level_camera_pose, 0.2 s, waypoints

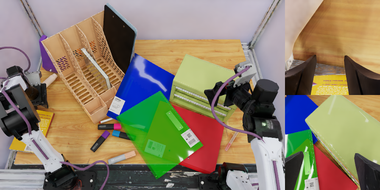R 268 703 447, -40 31 86, 92 12 39, 91. L -485 954 511, 0 95 31, 99 -3 12, 48. Camera 972, -1 86 51, 100 1 0
R567676362460531586592512539091 L379738378500595531599497512048

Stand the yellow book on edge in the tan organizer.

R567676362460531586591512539091 L378738374497596528599499513048
